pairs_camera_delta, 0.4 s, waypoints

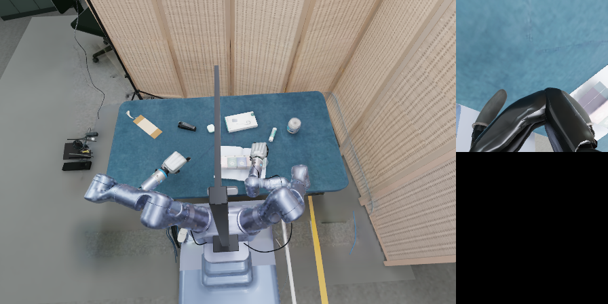R 167 22 1296, -5 40 92, -8 -92 39, 98, tips -33 76 129, -40 163 129, -40 74 83, -54 74 72, -70 70 65. L -242 73 1271, 32 38 87, 68 -73 6, 60, tips 21 87 123, 36 143 135, 38 78 89, 45 79 65, 59 73 55. Camera 1271, -1 -46 -89

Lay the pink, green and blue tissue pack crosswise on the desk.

R: position x=-50 y=+5 z=+13 rotation rx=-3.4 ry=+3.3 rz=+0.1 | L: position x=+43 y=-1 z=+10 rotation rx=+2.7 ry=+0.1 rz=+10.4 grip=-8 thumb thumb_x=-1 thumb_y=+2 thumb_z=-2 index index_x=+0 index_y=-3 index_z=+0
